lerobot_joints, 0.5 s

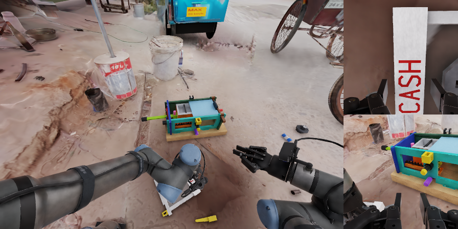R joints -91 -72 -157 16 135 -15, 338 -255 252, 60 70 -39, 70 -70 -17, 27. L joints -124 -99 -130 -39 89 114, 285 -54 30, 3 -4 -100, -51 86 -5, 59. Camera 94 4 750, 66 6 -75, 6 -100 -3
{"right_j1.pos": -90.7, "right_j2.pos": -72.0, "right_j3.pos": -157.1, "right_j4.pos": 16.3, "right_j5.pos": 135.1, "right_j6.pos": -14.9, "right_grip.pos": 31, "left_j1.pos": -124.1, "left_j2.pos": -99.0, "left_j3.pos": -129.7, "left_j4.pos": -38.6, "left_j5.pos": 88.7, "left_j6.pos": 114.2, "left_grip.pos": 67}

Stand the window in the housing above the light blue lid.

{"right_j1.pos": -90.7, "right_j2.pos": -72.0, "right_j3.pos": -157.1, "right_j4.pos": 16.3, "right_j5.pos": 135.1, "right_j6.pos": -14.9, "right_grip.pos": 31, "left_j1.pos": -124.1, "left_j2.pos": -99.2, "left_j3.pos": -129.9, "left_j4.pos": -38.3, "left_j5.pos": 88.7, "left_j6.pos": 114.1, "left_grip.pos": 2}
